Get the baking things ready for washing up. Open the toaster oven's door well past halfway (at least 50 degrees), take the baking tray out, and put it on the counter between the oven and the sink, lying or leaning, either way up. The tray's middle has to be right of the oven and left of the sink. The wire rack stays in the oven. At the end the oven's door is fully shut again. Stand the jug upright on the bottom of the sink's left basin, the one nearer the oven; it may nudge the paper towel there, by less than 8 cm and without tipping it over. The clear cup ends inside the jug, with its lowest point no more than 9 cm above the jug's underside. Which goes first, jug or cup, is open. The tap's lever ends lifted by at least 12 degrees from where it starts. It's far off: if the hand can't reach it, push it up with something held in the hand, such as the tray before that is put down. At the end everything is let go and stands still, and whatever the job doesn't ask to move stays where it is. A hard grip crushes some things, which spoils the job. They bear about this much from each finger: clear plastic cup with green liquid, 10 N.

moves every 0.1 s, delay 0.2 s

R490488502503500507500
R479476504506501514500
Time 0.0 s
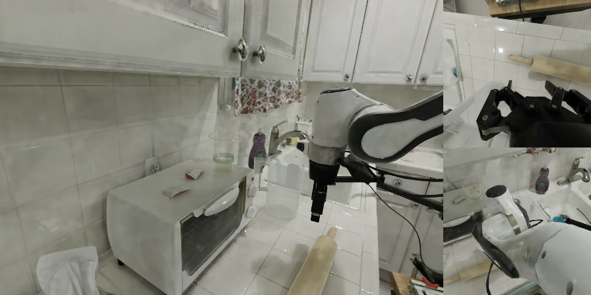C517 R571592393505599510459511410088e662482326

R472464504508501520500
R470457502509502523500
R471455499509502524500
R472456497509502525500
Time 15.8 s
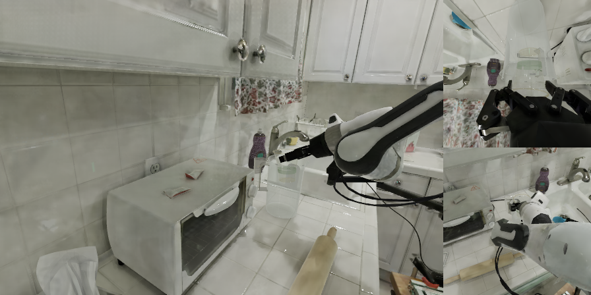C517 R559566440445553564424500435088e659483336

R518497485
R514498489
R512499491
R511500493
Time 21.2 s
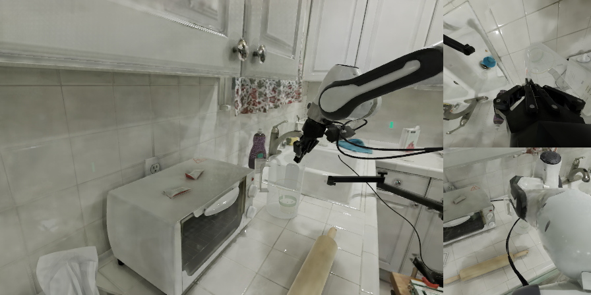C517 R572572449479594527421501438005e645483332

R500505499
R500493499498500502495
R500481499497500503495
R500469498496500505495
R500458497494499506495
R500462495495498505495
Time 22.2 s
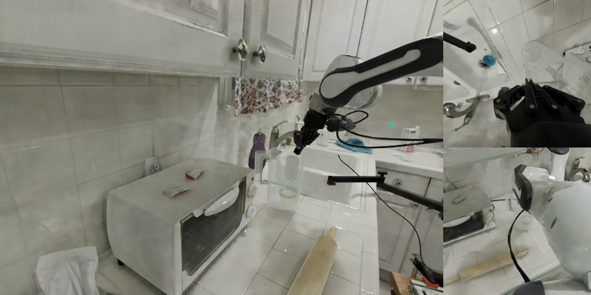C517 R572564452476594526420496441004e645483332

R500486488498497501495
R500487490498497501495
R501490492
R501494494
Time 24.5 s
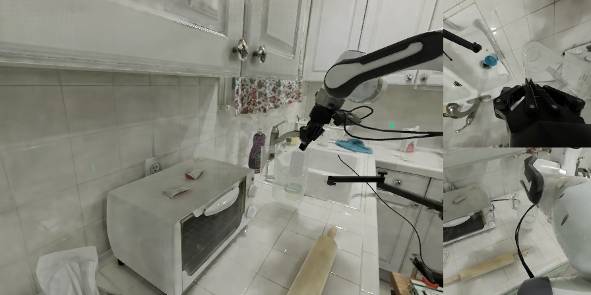C517 R578561456474594522420492440004e646483334

R518497538
R519498539500501499495
R521498540
R524498544500501498495
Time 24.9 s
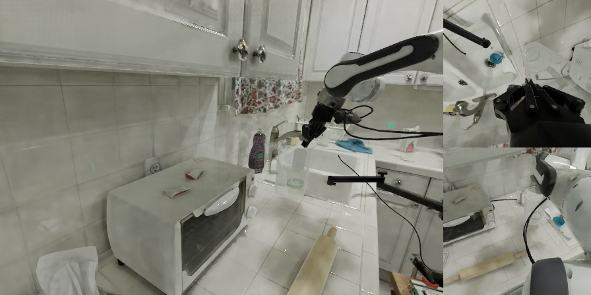C517 R584561466474593524419492442004e647484341

R520498536
R521499537499501498495
R522499537
R525498541498501498496
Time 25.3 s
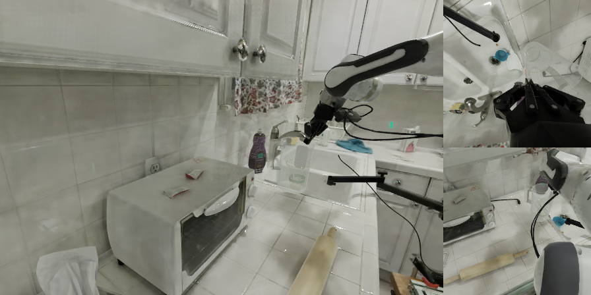C517 R590561477474593526418492444004e647485349

R521498533
R522498536498501498495
R523498538498501498495
R526498542498501498496
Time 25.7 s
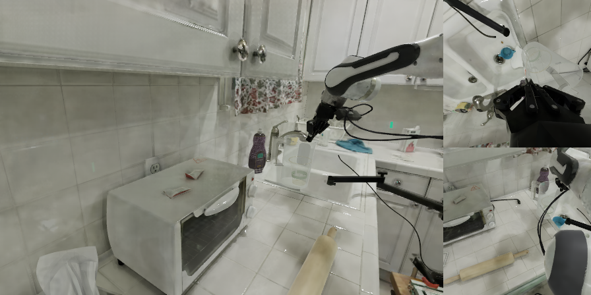C517 R596561487474593526416492446004e648487356

R521499534
R524501535498501499495
R526502535498502499496
R530502538
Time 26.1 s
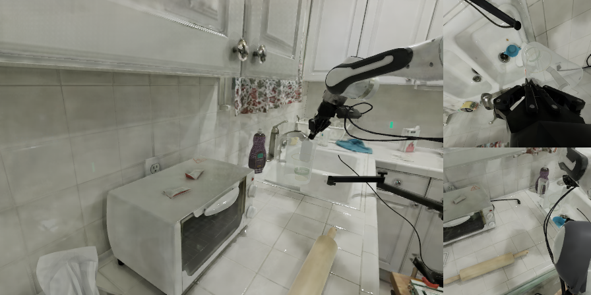C517 R602561497475593527415492447004e649491364

R525502531
R528504531498501498495
R531507531498502498495
R536508533499503498495
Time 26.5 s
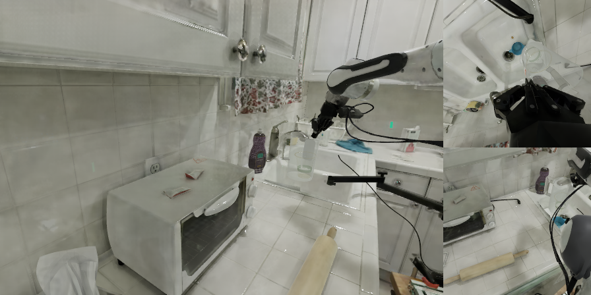C517 R609562506475593527414492450004e651494371

R530507526
R533509524498502499495
R535511523498502499495
R540512524498503499495
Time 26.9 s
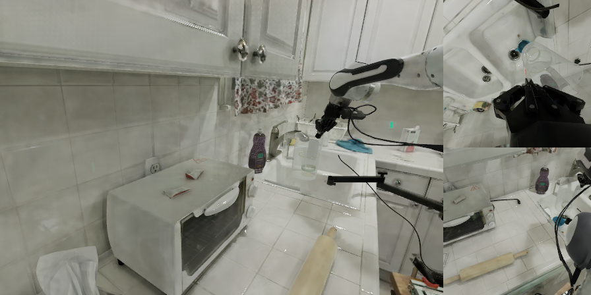C517 R618564514477593528412492452004e653498377

R532510519
R534512519498502499496
R535513520498502499495
R539515521498503499495e506520521
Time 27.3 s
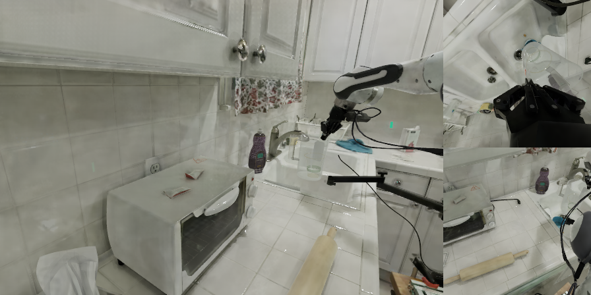C517 R627567520478593529411492455004e655502382

R532512517e505517518
R529518516498502500495
R525524515498502500495
R526530516
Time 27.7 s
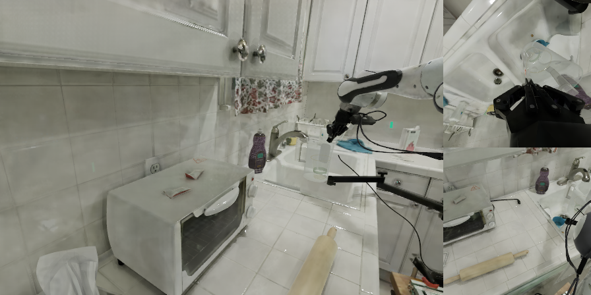C517 R638571525480593529409494459004e657506386

R520524513
R516530512
R512535511501501502495
R510541510
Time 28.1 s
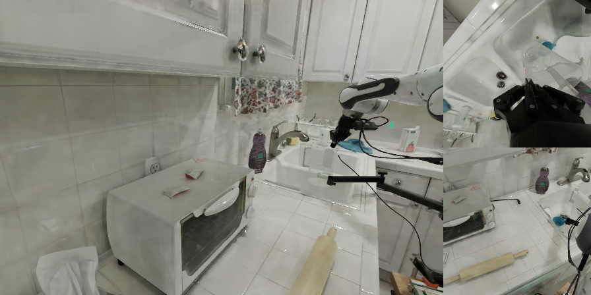C517 R645579528481594528408494460004e658510390

R508534507
R507538503
R507539501
R507544500
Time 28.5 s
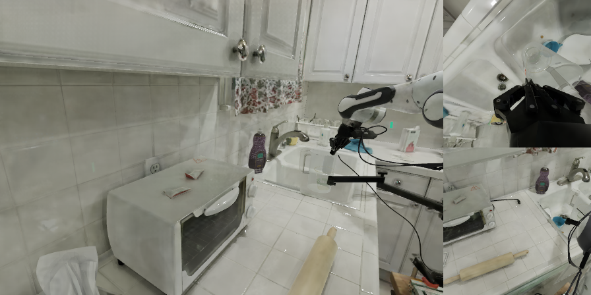C517 R647590531481594528408493461004e659514393

R506535499
R506538499
R506537499
R506537499
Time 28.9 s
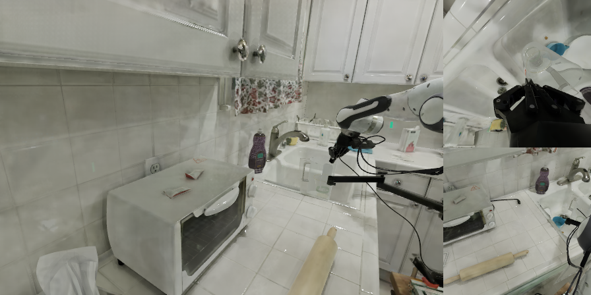C517 R648602531481594528408493461004e660517395

R505534499
R504523499
R503519500
R502515499
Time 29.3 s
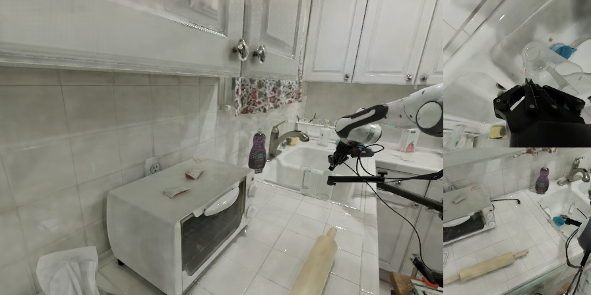C517 R649612531481594528408493461004e660520397

R502514499
R502514499
R502513499
R501512499
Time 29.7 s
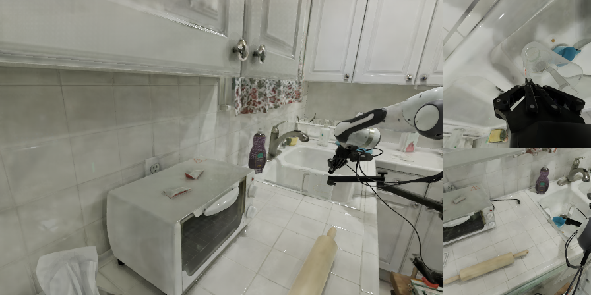C517 R650617531481594528408493461004e660522398

R501512499
R501512499
R501511498
R501508498
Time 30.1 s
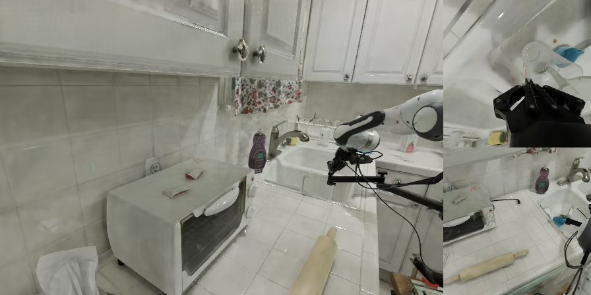C517 R650620531481594528408493461004e660523399

R500505498
R500505498500500501523
R500505498500500501523
R500505498500500501522
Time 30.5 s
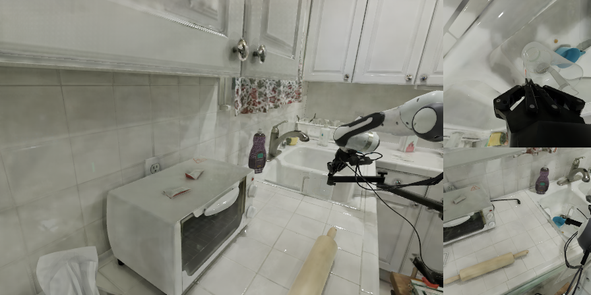C517 R650621531481594529408493461005e661524399

R500505498500500501513
R500505498500500501505
R500504498
R500502498
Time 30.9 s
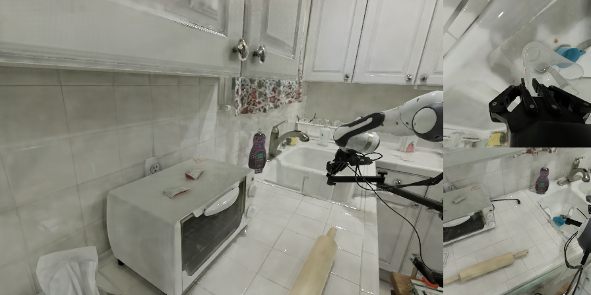C517 R650621531481594529408493461028e661524399

hold
hold
hold
hold
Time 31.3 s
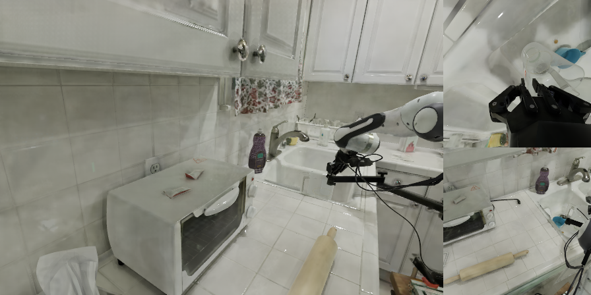C517 R650622531480594529408493461028e661524399

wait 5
R498476500500499500505
R495453501499499499505
R485435495497496497500
R476426487494494495500
R469425480492493492500
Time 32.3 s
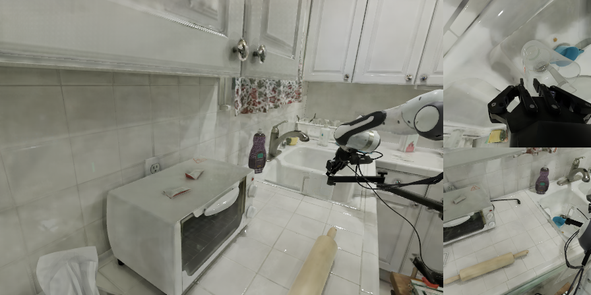C517 R649617532480593530409493460033e661522398

R467430476491493490500
R467435473492493489500
R469439472493494487500
R470445468496494485500
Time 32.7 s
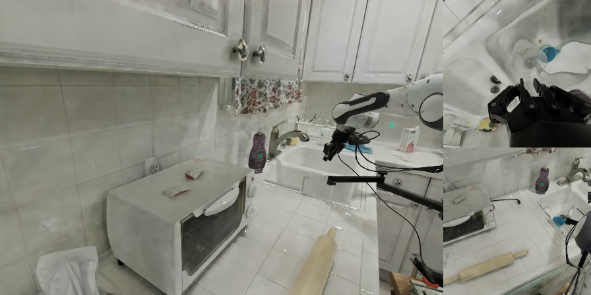C517 R639594527481595524413495451033e657514393

R470448463498495483500
R473459461502496483500
R478468458504497483500
R483476456505497484500
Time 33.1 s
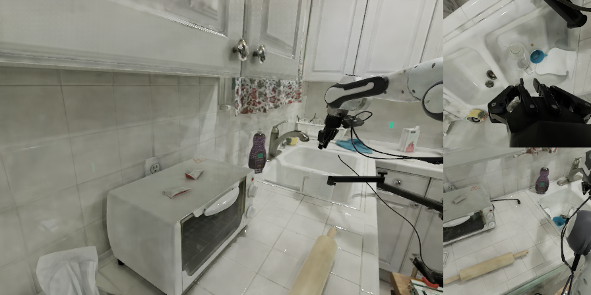C517 R626577520490597521419504442033e651507387

R493485467505500488500
R494488467507500488506
R493489466510499487506
R489488463512498486505
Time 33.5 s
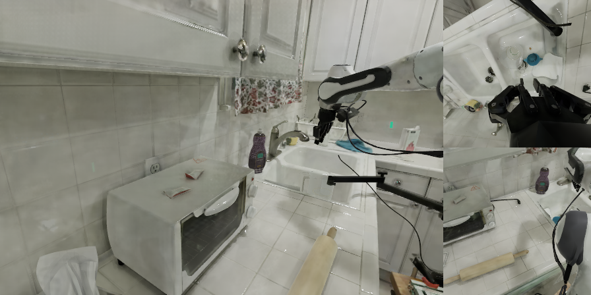C517 R617569509500597525424516437034e647498376

R484486459513498486500
R482484456513498486500
R483483457513498486500
R483483458514497487500
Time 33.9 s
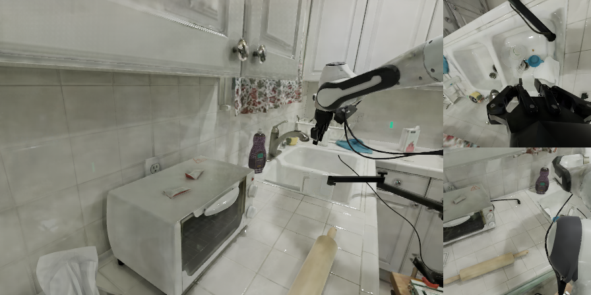C517 R611566500510593535431532435039e645492365

R482482459515497487500
R483483461515497488500
R481482461515496488506
R480481462515496488506
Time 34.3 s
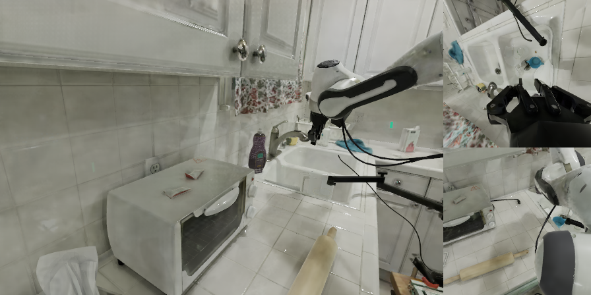C517 R604562488520586546440548436039e644487353

R481480464515496489500
R480480464515496489500
R480479464515496489500
R481479463515497489500
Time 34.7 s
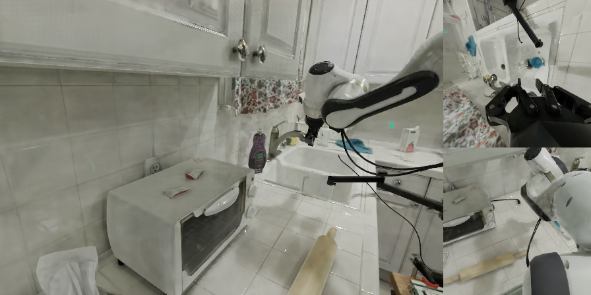C517 R596559477526577558452563439045e645484343

R481479462515497489500
R481478462515496490500
R481478462515495491500
R488480473512497494500
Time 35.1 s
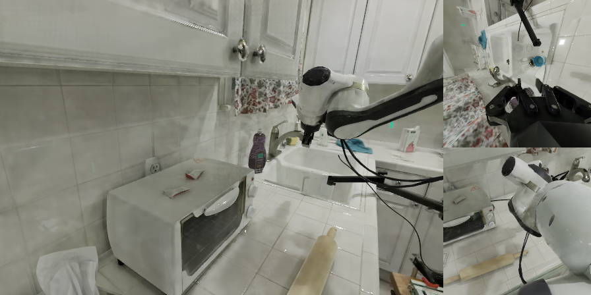C517 R587556465529566569465574443045e646483335

R488481473512497495505e509499481
R486482472512496495505
R481483468512494495500
R485484475511496497500
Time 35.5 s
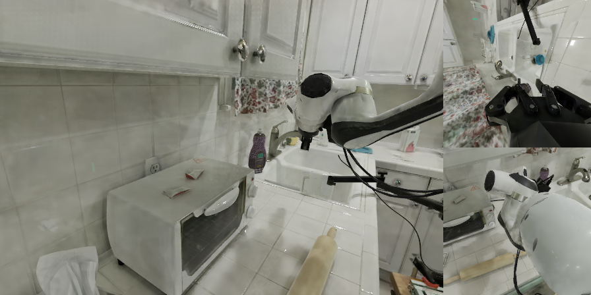C517 R581554455528558577476581447048e647483328

R485484474511495498500
R483484472511494498500
R479484468511493498500
R483485474510495499500
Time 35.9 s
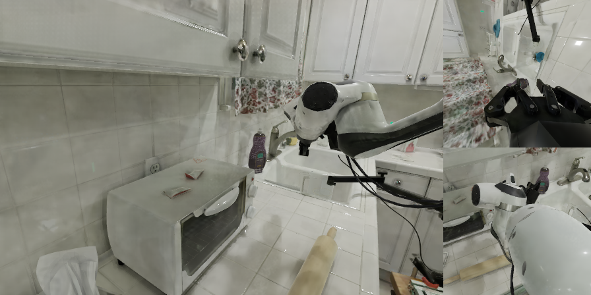C517 R574554446524552582484586451051e649483323

R482486473509494500500
R481487472509492501500
R476488468509490502500
R480488475508492503500
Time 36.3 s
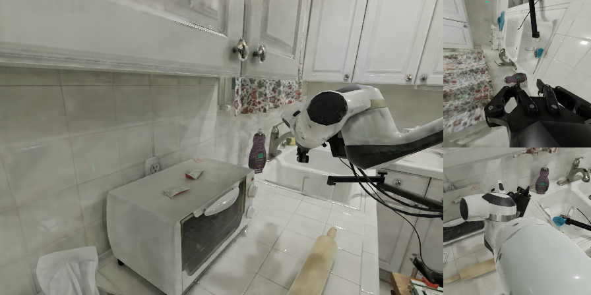C517 R568554436518547586492588454051e651483319

R478489473507490504500
R476491471506489504500
R472492467506487505500
R477491474506490505500
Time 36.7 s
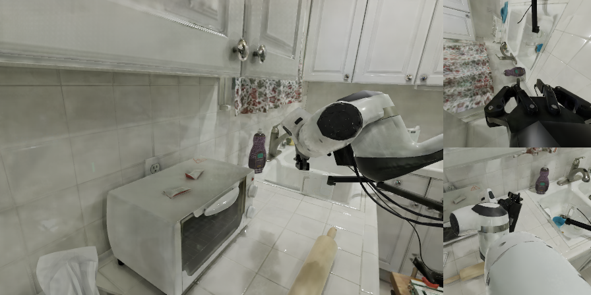C517 R563555427510543589498590456051e653483315

R476491472506489505500
R473491471505488505500
R469493466505486505500
R475491473505490506500
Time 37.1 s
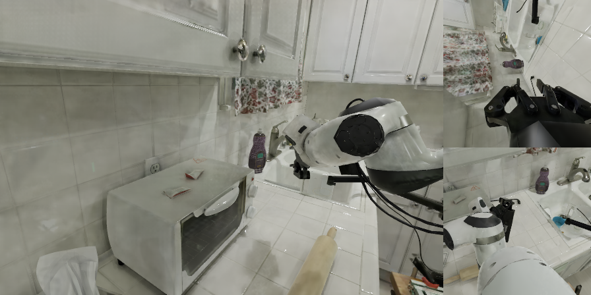C517 R556557417500542591503591458051e656484311

R475491472505489506500
R473491470504488506500
R469492465504486506500
R474490472504489506500
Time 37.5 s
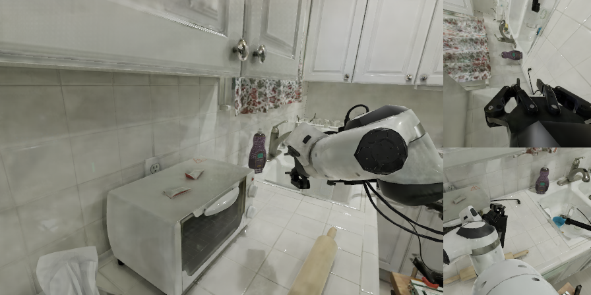C517 R550559408489540591508591460051e658484309

R473490470504489506500
R471491468504488506500
R467492464504486506500
R473491471503489506500
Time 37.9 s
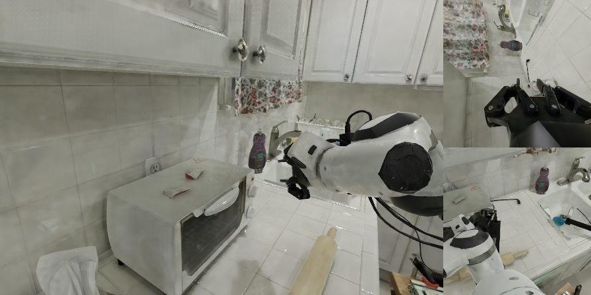C517 R544561398478539589512592463051e659485307

R472491470503489506500e504499503
R470491468503488506500e502499504
R466493462503486507500
R471493470502489506500
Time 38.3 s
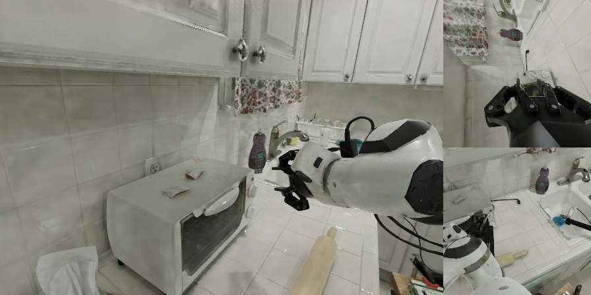C517 R537563389467537587516593466051e660485307

R469495469501489506500
R466496467501488506500
R463497464501486506500
R467495469500489506500
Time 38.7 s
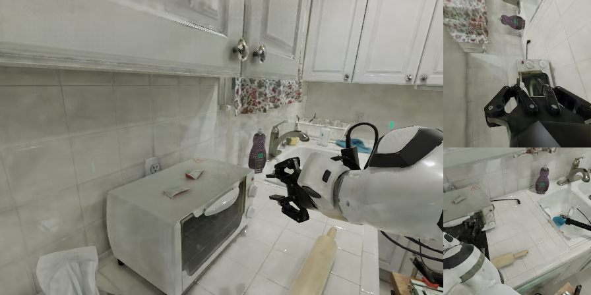C517 R532564379457535583519594471051e661485307

R468494472500490506500
R469492475500491506500
R469490477500491506500
R470489479499492506500
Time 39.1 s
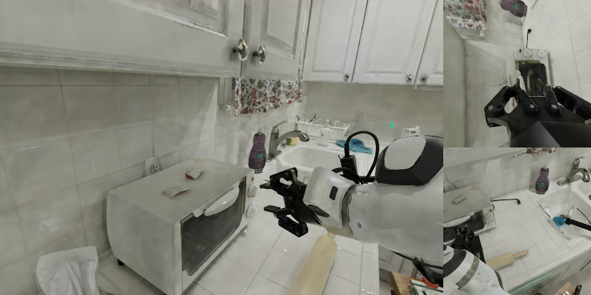C517 R527567371448534579523594474051e660485308

R472489482499493506500
R474488484499494506500
R475488485498495506500
R475488486498495506500
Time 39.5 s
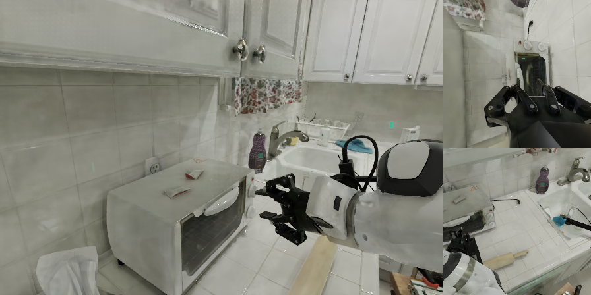C517 R524568366443533575524594477051e658485308

R475487486498495507500
R476487486499495507500
R478487488498496506500
R480486491498497506500
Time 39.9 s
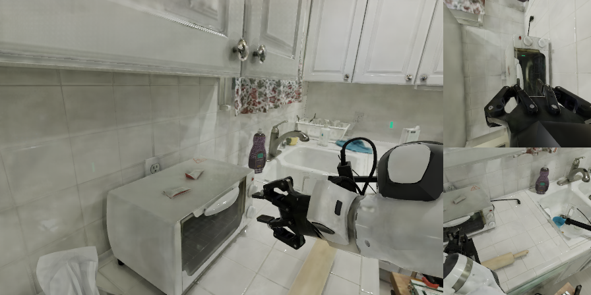C517 R522569363441533574525594478051e657484309

R481485493498498506500
R481485494498498506500
R482485494498498506500
R482486494498498506500
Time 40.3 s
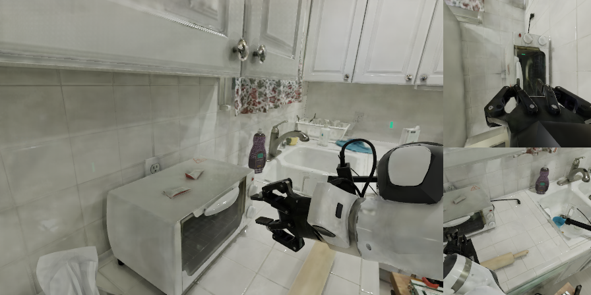C517 R521569362440533573525594478051e657484309

R484488495499498505500
R489493497499499503500
R495497499
hold
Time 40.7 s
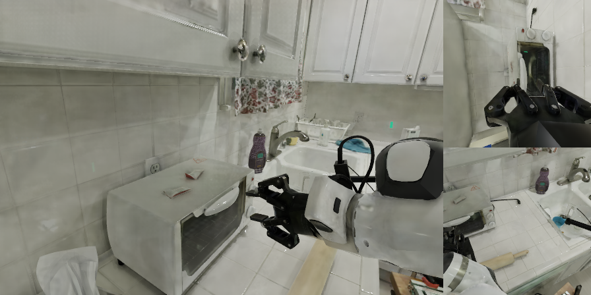C517 R517566361437531571522595477051e656484310

hold
R502500501
R502500501
R502500502
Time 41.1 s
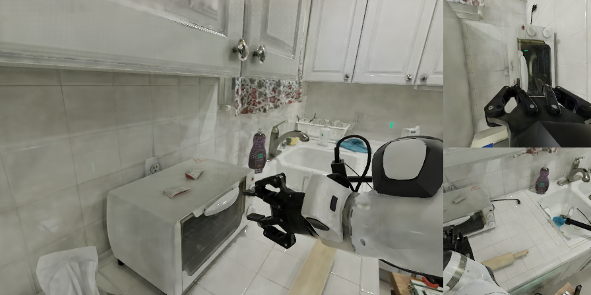C517 R516565360437531571521595477051e655484311

R502500502
R502500501
R502500501
R502500500
R502500501
R493505512
R484509522
R483510522
R477512525
R473512526
R472511525499500501489
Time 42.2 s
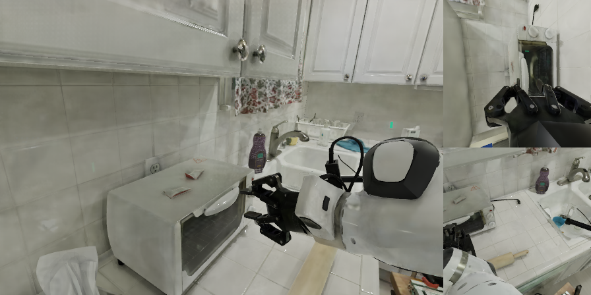C517 R514567365437530571521595478051e652484314

R472511525498500501489
R479508518498500501492
R485504511
R490500505
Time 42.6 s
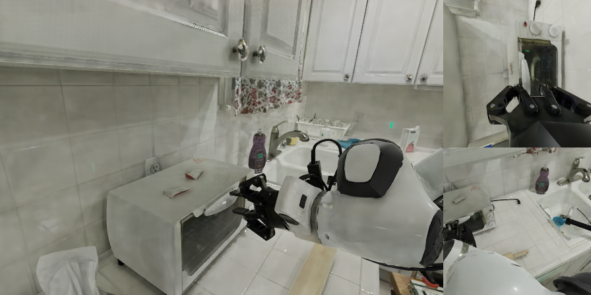C517 R509570371437530571521595478039e645483320

R493498503
R495497502500501501461
R496497502500501501461
R496498502500501500463
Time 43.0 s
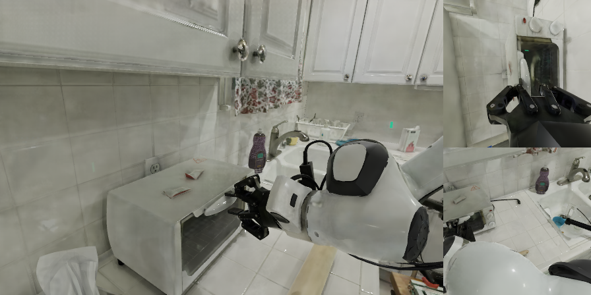C517 R506571373437531571521595477038e642483323

R497500501500500500473
R497500501500500500475
R497500501500500500475
R497500501499500500475
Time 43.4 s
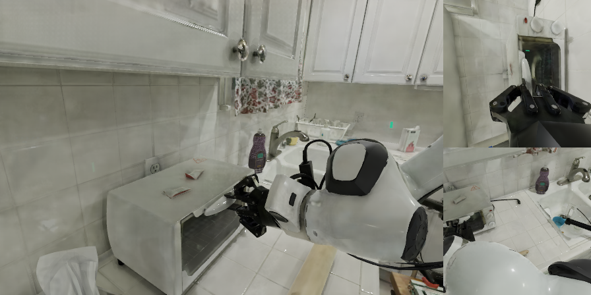C517 R506571373437530571520595478024e642483323

R497500501
R497500501
R497500501
R497500501
R504501497500500500490
R510502493
R517505488501500501490
R525507483502500502490
R533511478
R539514474502500502490
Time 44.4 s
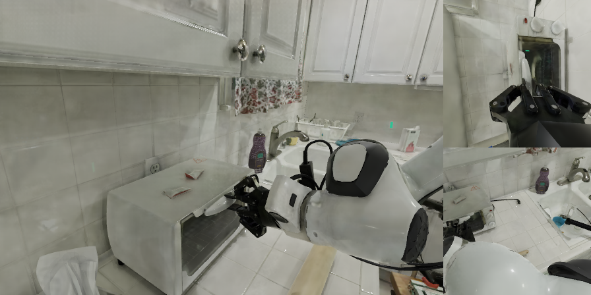C517 R506571373437530572520596478024e642483322

R543519471
R544522470501499502490
R544526471
R542528472501499500490
